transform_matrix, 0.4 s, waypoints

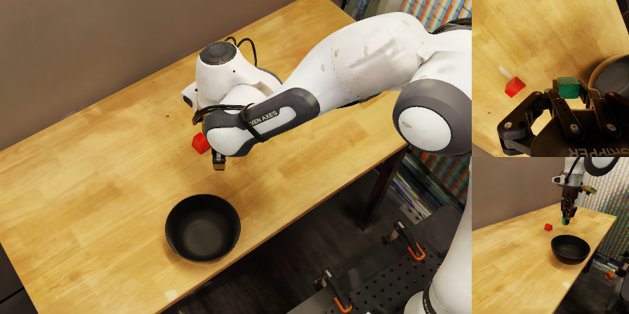R 541 214 117, -1 1 -100, -85 52 2, 32. Camera -84 556 1181, 48 -29 -83, -52 -86 0
matrix: -0.521 -0.853 -0.012 0.541 -0.853 0.521 0.009 0.214 -0.002 0.016 -1.000 0.117; gripper: 0.032

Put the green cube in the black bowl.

matrix: -0.448 -0.894 -0.003 0.458 -0.894 0.448 -0.002 0.333 0.003 0.002 -1.000 0.115; gripper: 0.000
